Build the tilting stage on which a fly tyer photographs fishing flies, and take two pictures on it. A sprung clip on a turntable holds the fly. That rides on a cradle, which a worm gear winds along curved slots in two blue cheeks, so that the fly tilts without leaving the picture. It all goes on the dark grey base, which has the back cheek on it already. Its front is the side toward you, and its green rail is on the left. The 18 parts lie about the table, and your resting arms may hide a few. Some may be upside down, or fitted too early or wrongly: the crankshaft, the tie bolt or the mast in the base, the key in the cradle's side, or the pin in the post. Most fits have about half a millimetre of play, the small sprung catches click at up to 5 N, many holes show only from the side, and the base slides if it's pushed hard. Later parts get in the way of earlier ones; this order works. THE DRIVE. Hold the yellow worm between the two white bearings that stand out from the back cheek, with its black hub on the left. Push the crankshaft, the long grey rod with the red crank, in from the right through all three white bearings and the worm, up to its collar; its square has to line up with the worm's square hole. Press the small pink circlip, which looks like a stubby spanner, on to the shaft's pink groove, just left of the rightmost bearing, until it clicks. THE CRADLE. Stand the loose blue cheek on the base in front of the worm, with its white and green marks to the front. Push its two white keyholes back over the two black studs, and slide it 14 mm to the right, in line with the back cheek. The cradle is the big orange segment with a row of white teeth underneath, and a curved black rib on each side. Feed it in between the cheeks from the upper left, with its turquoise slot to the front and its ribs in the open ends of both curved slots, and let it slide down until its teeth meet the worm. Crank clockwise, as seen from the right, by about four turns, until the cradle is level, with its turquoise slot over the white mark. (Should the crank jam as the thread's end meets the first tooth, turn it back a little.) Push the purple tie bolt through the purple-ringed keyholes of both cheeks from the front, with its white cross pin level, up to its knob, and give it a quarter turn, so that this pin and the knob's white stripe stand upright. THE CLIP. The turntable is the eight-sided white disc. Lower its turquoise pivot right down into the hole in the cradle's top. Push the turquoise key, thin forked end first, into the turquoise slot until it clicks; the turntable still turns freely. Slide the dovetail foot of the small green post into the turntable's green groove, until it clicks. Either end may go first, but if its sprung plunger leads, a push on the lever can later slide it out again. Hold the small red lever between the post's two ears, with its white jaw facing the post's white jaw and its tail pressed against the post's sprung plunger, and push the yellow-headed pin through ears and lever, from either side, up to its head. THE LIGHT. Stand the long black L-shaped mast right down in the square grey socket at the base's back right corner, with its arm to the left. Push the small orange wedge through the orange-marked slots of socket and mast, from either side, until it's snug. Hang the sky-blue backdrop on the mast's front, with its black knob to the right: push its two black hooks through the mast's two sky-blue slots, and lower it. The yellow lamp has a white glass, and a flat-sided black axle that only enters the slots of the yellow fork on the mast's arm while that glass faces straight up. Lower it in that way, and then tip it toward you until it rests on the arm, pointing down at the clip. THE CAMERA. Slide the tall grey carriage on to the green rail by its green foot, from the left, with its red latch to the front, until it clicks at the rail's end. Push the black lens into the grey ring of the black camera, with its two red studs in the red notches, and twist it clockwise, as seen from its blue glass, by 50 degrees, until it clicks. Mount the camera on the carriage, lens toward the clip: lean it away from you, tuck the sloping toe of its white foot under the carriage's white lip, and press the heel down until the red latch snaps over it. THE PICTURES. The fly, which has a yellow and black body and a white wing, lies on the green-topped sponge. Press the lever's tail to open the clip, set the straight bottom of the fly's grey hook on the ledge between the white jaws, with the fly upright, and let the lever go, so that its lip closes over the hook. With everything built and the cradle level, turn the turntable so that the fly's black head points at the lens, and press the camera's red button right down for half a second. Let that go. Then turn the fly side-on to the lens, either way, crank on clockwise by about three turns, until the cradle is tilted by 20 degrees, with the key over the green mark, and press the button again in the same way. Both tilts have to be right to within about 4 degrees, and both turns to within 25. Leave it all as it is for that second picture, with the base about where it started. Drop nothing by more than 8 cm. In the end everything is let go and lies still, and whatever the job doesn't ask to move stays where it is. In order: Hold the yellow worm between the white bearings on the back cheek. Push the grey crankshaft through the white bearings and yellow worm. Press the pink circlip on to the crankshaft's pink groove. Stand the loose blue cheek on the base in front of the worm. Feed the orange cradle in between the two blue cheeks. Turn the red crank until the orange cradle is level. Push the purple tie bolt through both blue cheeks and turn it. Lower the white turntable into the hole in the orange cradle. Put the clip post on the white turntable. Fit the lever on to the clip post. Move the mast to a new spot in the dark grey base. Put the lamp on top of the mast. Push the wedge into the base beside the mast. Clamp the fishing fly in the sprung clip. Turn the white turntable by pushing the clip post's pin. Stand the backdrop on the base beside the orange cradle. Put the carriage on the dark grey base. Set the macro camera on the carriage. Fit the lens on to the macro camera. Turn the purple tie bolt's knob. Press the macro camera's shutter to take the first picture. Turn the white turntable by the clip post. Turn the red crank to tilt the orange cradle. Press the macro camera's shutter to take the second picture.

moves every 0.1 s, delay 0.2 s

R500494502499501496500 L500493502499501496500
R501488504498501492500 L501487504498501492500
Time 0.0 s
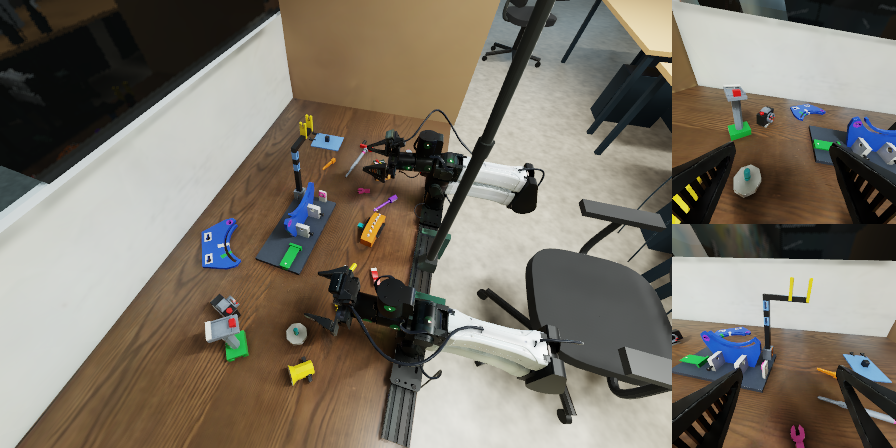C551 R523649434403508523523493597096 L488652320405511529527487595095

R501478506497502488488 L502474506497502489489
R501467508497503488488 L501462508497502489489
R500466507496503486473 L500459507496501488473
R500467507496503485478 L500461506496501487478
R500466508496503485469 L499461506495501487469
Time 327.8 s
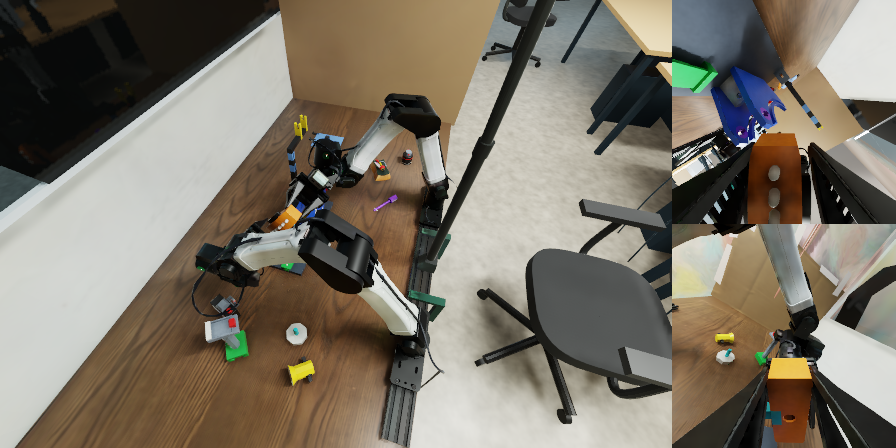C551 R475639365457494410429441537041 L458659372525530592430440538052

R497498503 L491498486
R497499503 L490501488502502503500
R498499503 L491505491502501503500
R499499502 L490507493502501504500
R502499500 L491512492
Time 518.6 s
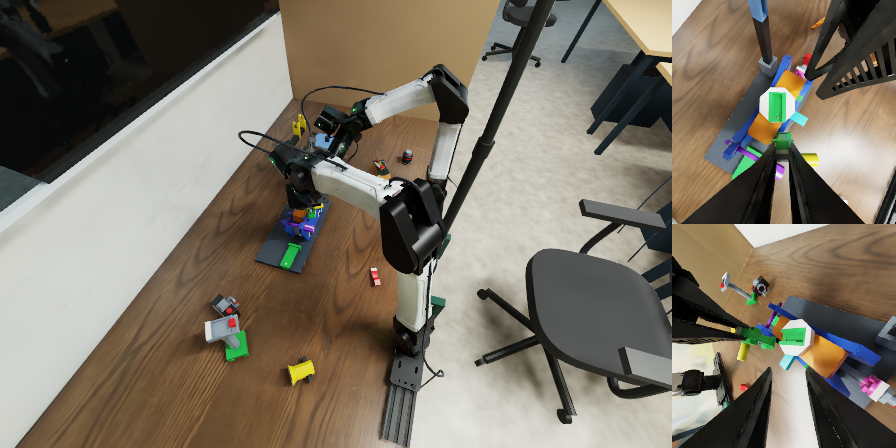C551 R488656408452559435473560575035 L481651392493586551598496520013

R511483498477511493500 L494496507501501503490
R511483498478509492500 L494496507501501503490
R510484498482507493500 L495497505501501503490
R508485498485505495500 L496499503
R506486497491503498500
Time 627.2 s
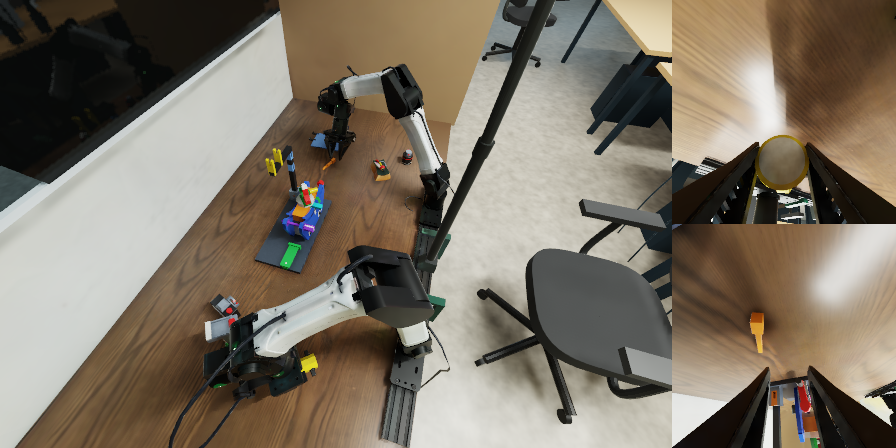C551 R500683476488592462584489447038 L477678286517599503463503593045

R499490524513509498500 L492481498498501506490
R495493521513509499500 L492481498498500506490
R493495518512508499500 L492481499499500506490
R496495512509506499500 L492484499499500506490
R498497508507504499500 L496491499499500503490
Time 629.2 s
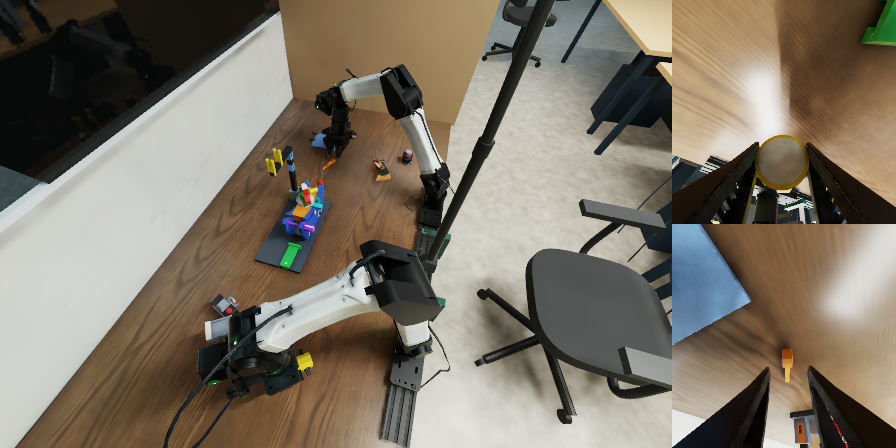C551 R498688486489598482576496435038 L475673285511599502463503593045

R499498500
R499498500
R499498500
R499504499 L500495510499500503490
R498511499500501501500 L500489521497500507490
R499513497 L500483532495500511490
R501513496 L502481538495500513490
R501512496 L503483536495498513490
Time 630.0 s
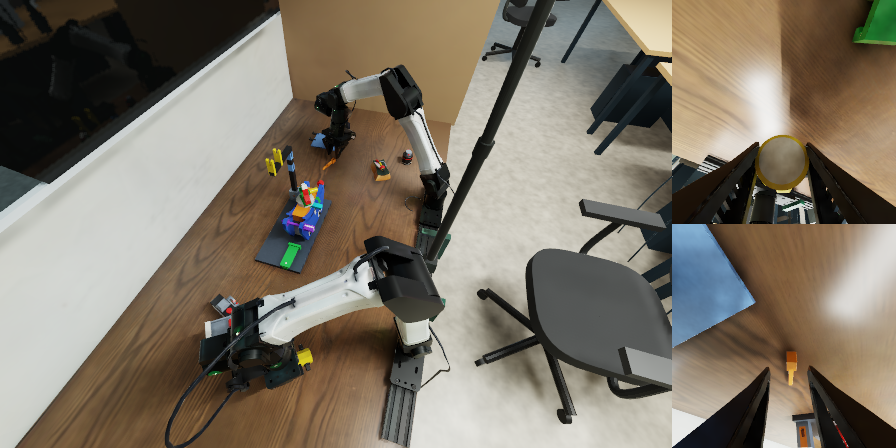C551 R497689486488598483576499435038 L474670291506600499464503593045

R501512497 L504486535495498512490
R501512497 L504486535495498512490
R501513496 L503486535495498513490
R502512496 L502485535495497514490
R502511496498500498500 L502485534495497514490
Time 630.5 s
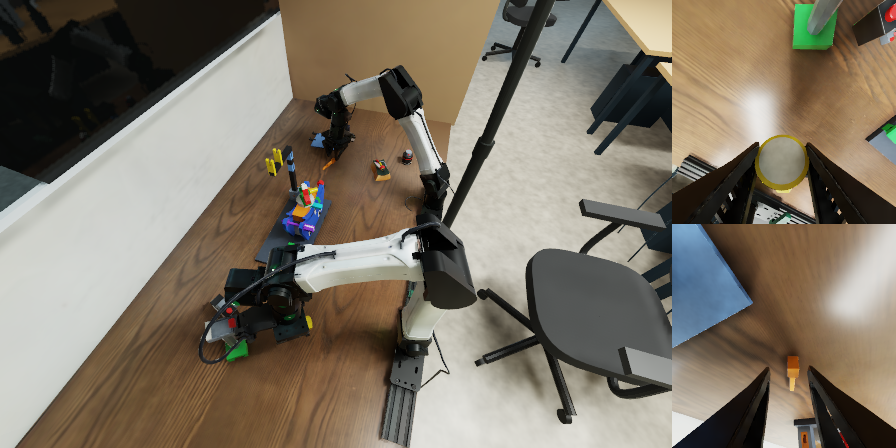C551 R497691486486598484576500434038 L474661307486599493467502594045

R502509497 L501485532495497514490
R502509497498500498480 L499485531495498514490
R503509497498500498480 L498484531494498515490
R503509498498500498490 L495482531495498516490
R502507498499500498481 L492477531496499517490
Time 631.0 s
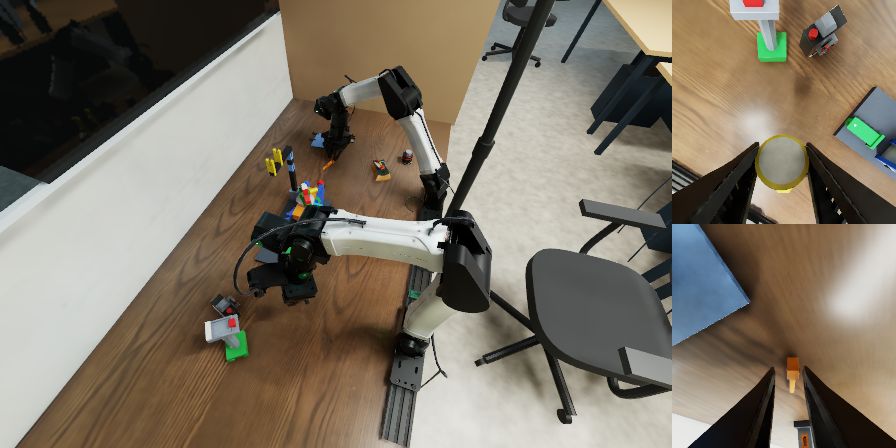C551 R497692486487598484576499435020 L474654324469594489470501595045

R501504499499500499481 L488472531497499518490
R501502499499500499489 L487471532497500519490
R501495499499500499489 L486473532496501518490
R501488499500500500489 L486476532496501516490
R499482500 L485478532496501516490
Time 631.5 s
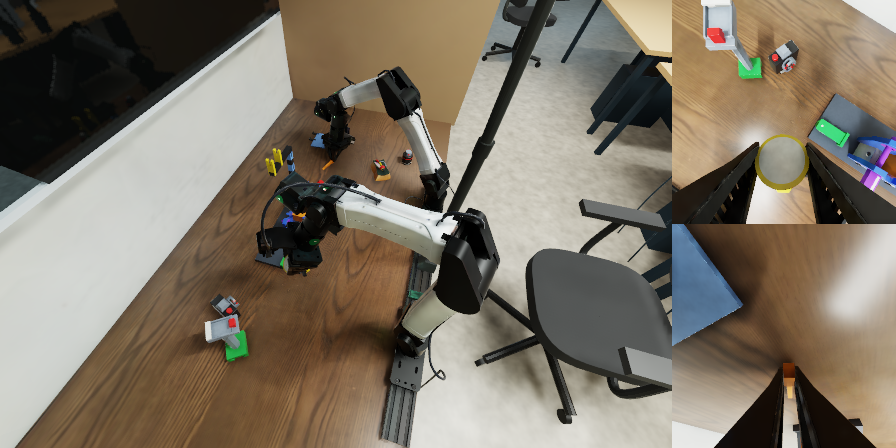C551 R497694485488598483576498435011 L473645340450586488475499597045

R497477502 L485478533496502515490
R495473504 L485477533496502515490
R493469506503500504490 L484476533496503515490
R493473506503500504490 L485476533497503515490
R493476506503500504490 L486476533496504515490
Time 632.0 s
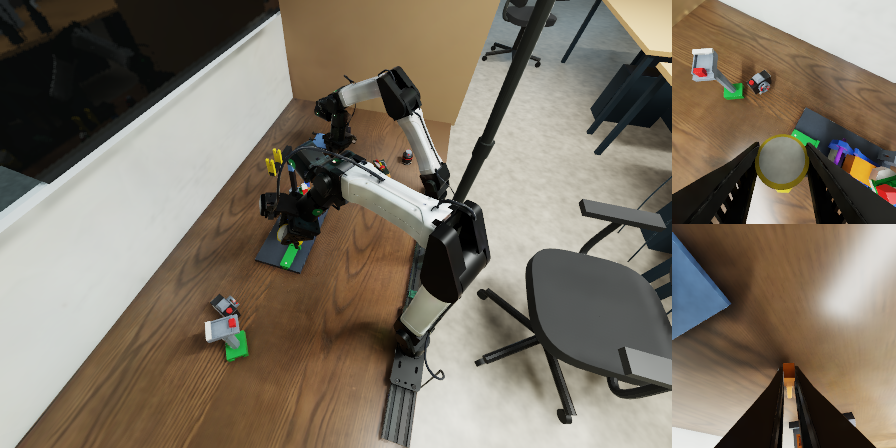C551 R499692484492598480575493435011 L468636355434575490481497598045

R493478506504500504490 L486476533496504514490
R493479506503500504490 L486476534495505514490
R493480506503500504490 L486476534495506514490
R493480505504500504490 L487476534495507513490
R495484504503500504490 L488476534495507513490
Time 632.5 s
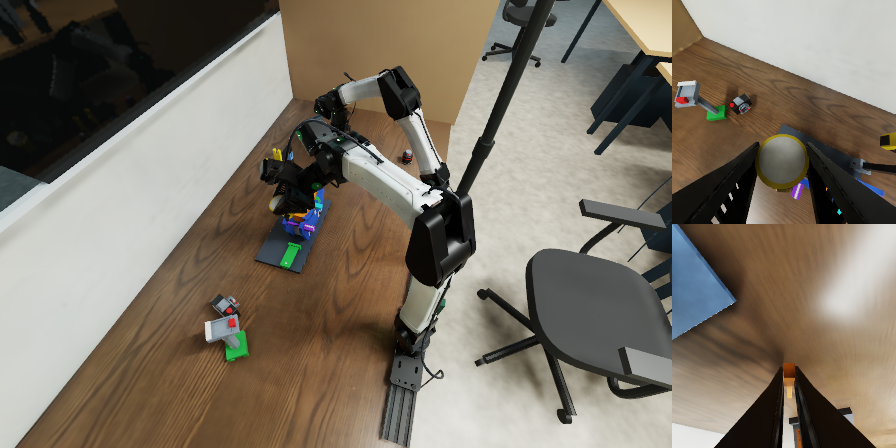C551 R498690484491598480575494435011 L464625370422562495489494599045

R497486503502500503490 L489476535495507512490
R497490502502500502490 L490478535494507512490
R498494501 L490478536494508512490
L490478536494508512490
L491479536494508511490
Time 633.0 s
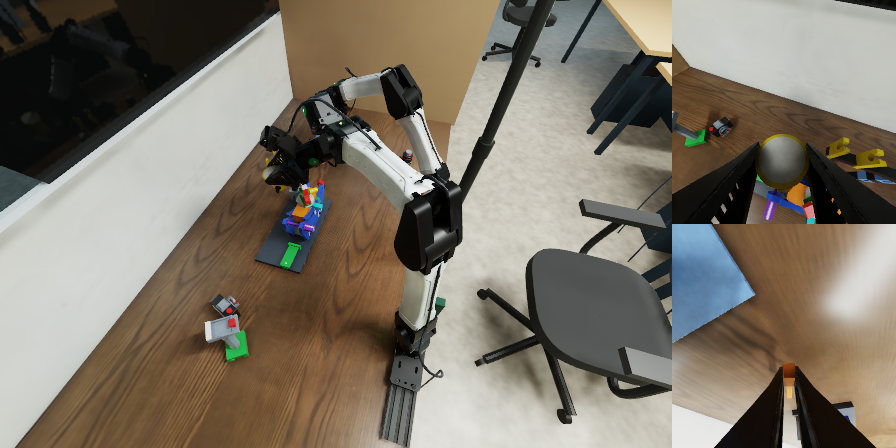C551 R497686485488598483575498434011 L460615385413549504500492600045

L493480537494509511490
L494483537494509511490
L496486534494509510490
L497491527493508507490
L497496524493507507490
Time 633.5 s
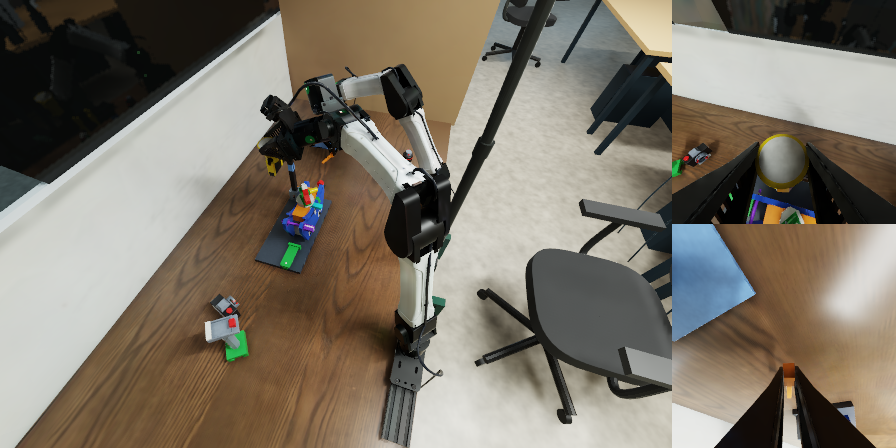C551 R497686485488598483575498434011 L457605399408535515513493599045

L498498523495508506490
L500501522494508505490
L500504521494507504490
L500506520495507504490
L501506518496506503490
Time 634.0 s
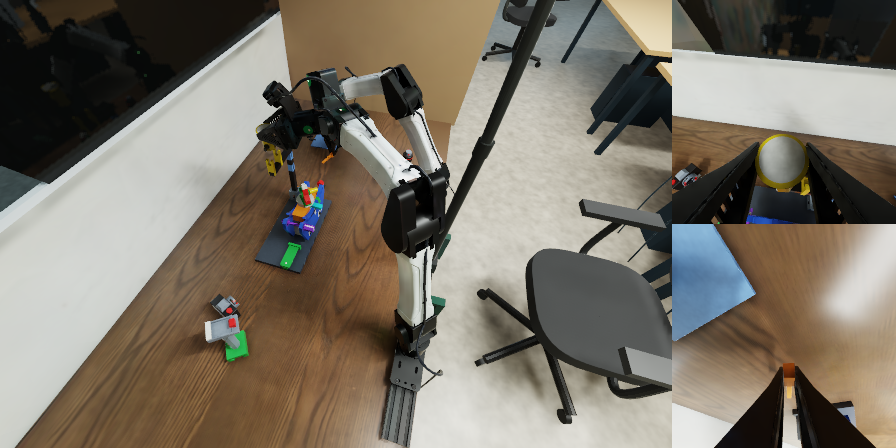C551 R497686485488598483575498434011 L456601405406528520520497598045

L502510514495506502490
L502516513494507502490
L502521513494507502490
L503521510493506501490
L504513507495505500490
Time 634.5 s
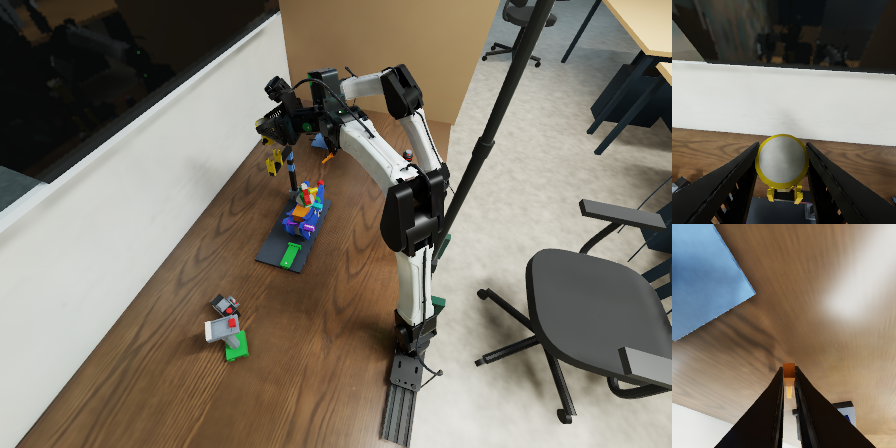C551 R497686485488598483575498434011 L456602409406524524525499597045

L504507505496504500490
L504505504497503500490
L503505504498503500490
L503505504498503500490
L503505503498502500490
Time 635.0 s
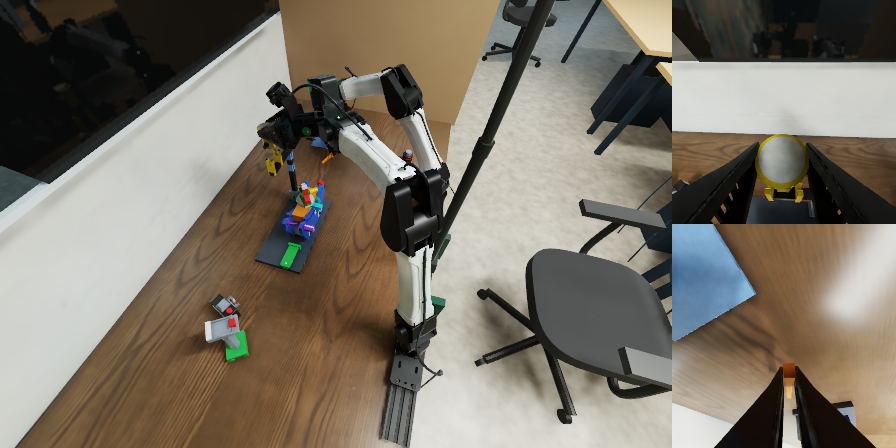C551 R497686485488598483575498434011 L456604410407525526527502596045

L503502502
L502499501
hold
L500498499
L500498499
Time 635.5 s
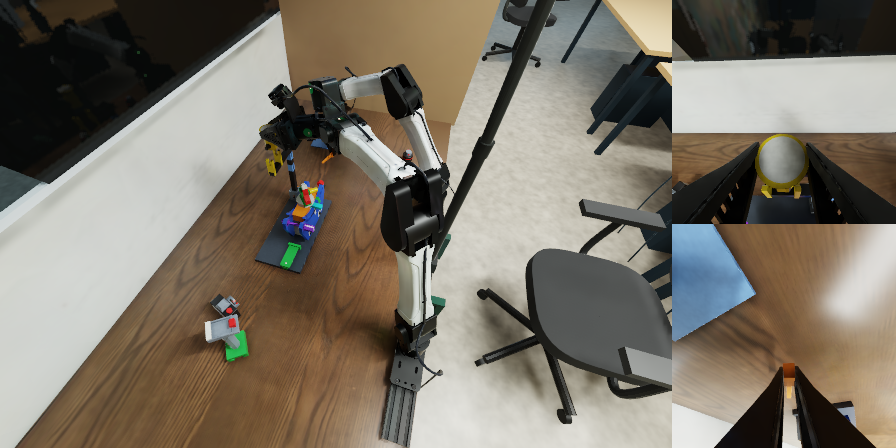C551 R497686485488598483575498434011 L457606411407526527529504596045

L500498499
L500498499
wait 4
R493500493500497501490 L500498499
R486500485499495501490
R477500476498490501490
R472502470497487502490
R475507473496488501490
R476515472494486499490
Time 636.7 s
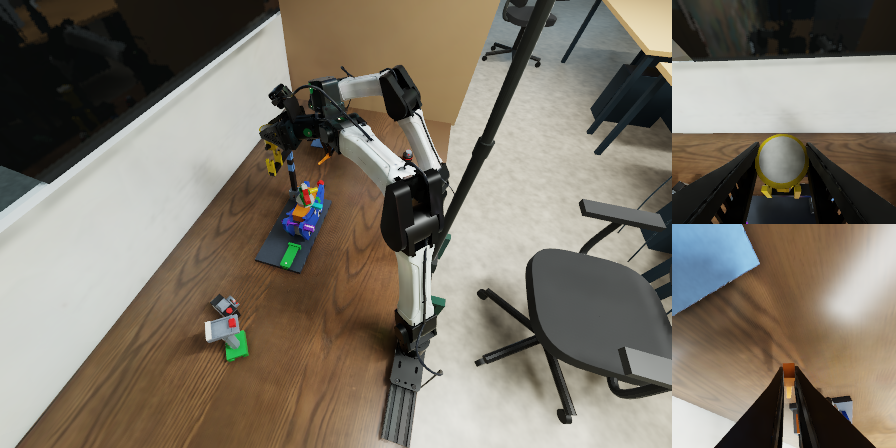C551 R490682480487598484581501441011 L457606411407526527529504596045

R474520472493484498490
R477525474493485498490
R477525470493485498490
R478522470493486498490
R479522473493487498490
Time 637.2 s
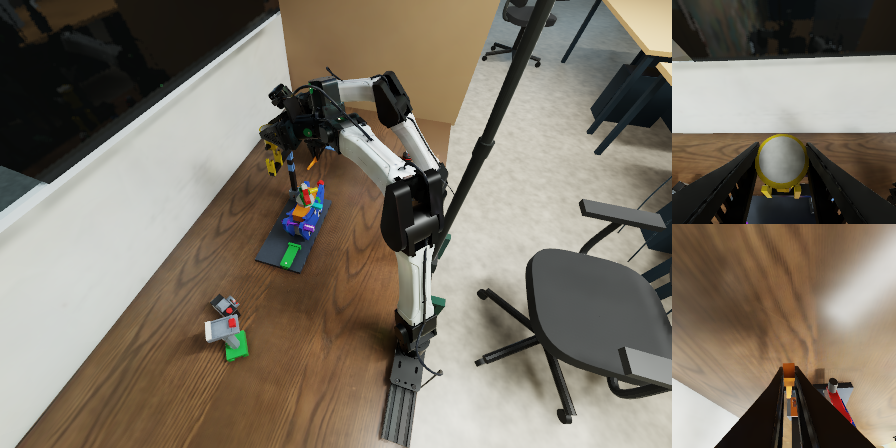C551 R479681469489597480590501456011 L457606411407526527529504596045

R484523473493489498490
R490523476494492497490
R494522479494494497490
R497522485495496497490
R499523486495497496490
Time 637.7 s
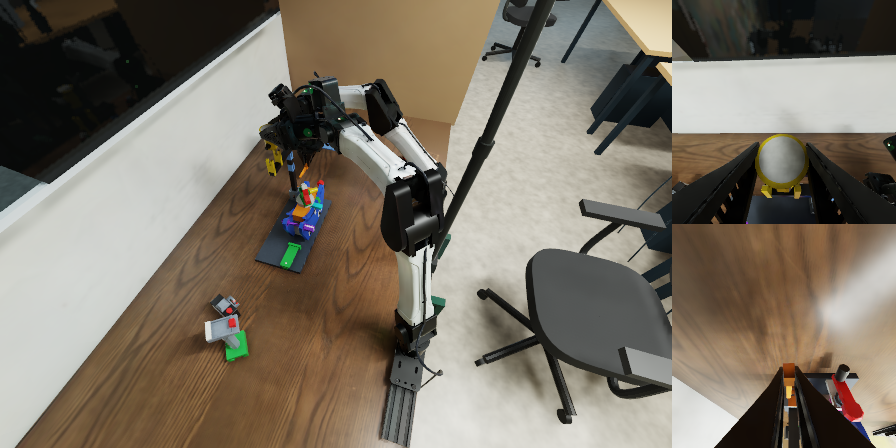C551 R472681460491597477594501467011 L457606411407526527529504596045

R500523487495498496490
R499523486495498496490
R499523487495498496490
R500523488495499496490
R500523488495500496490
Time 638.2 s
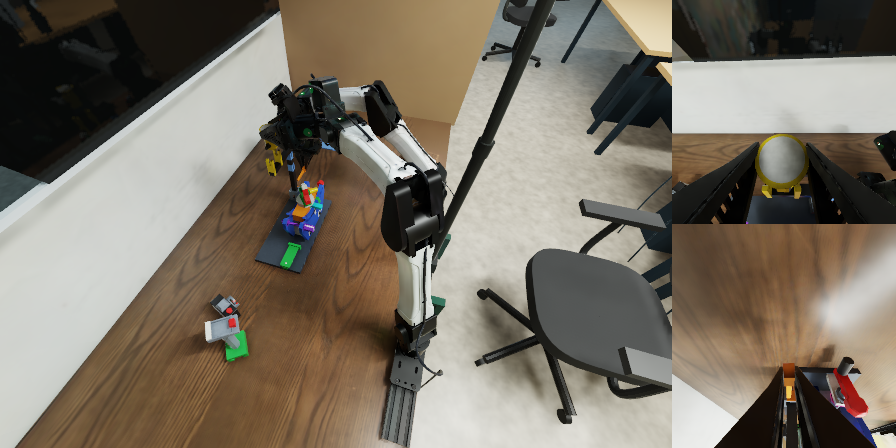C551 R470680456491597476595501470011 L457605411407526527529504596045

R500523488495500496490
R501523489495500495490
R503523492495500495490
R502523495495500496490
R502523496495501496490
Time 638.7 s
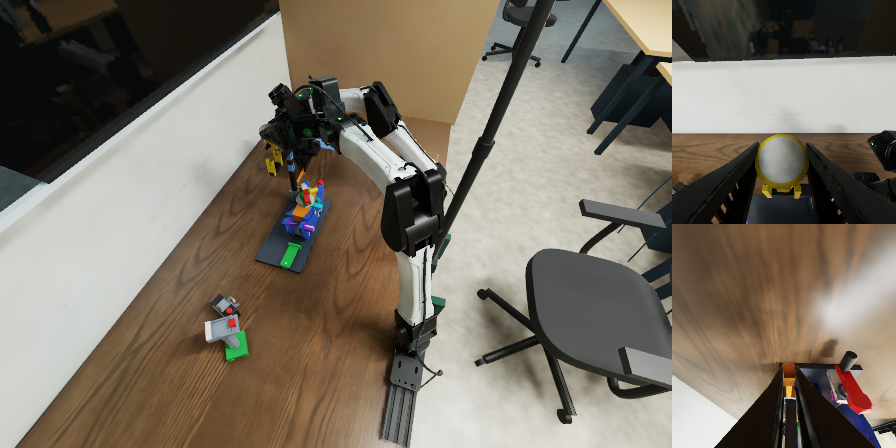C551 R470680453492597476596501471011 L457605411407526527529504596045

R502523496495501496490
R503524496496501496490
R503521497496500496490
R503514498497500497490
R503508499
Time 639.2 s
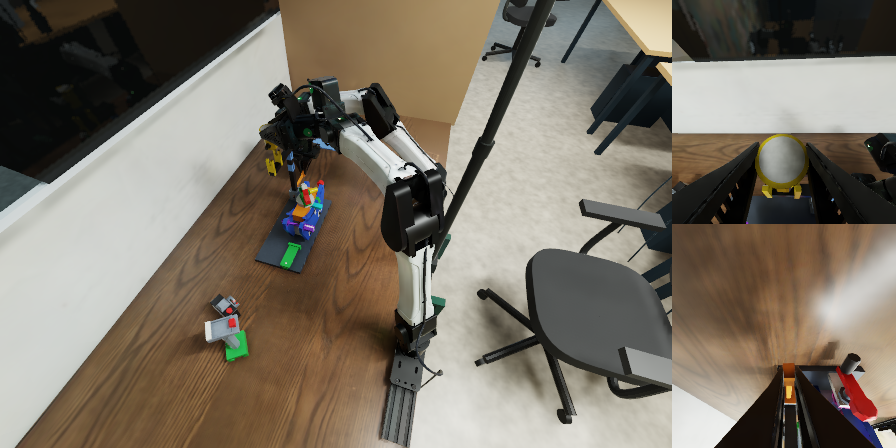C551 R470684452494596473596498471011 L457605411407526527529504596045

R501502500
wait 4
R501500500
R500500499
hold
hold
